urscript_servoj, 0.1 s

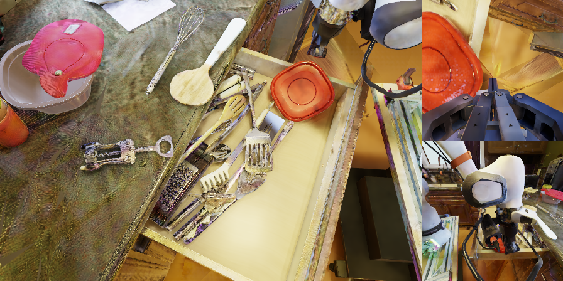R joints 4 -2 -42 -151 -31 154 -5, 347 -287 -45, -4 -23 -97, -11 -97 24, 0. Camera 593 288 514, 3 -45 -89, -100 -7 0
servoj([0.0744, -0.0372, -0.7310, -2.6377, -0.5385, 2.6879, -0.0894])
rq_move(254)

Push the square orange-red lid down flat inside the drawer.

servoj([0.0596, 0.0572, -0.7404, -2.6117, -0.5030, 2.7693, -0.1147])
rq_move(255)
